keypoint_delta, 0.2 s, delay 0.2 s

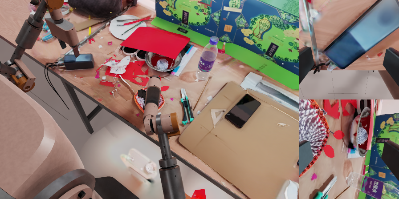R 18 771 549, 7 51 86, 11 -86 50, 78. L -355 767 750, 0 100 -1, 80 0 -60, 78. Camera 867, 0 84 54, 100 0 0

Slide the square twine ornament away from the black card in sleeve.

R495504514501502496489503499 L500500500
